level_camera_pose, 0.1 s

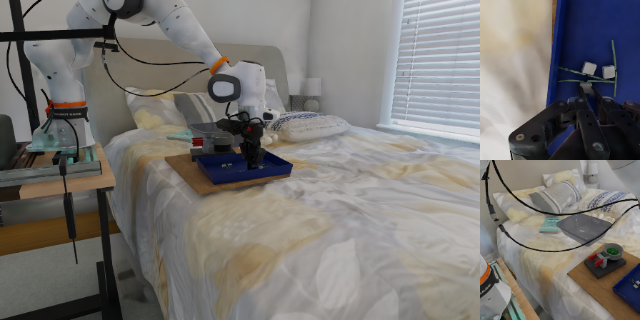R 40 298 1004, 1 100 2, -47 -2 88, 13. Camera 344, 0 25 97, 100 0 0
R510574501501600502453498588013

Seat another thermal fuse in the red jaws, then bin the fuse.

R510571502501600503453498588000
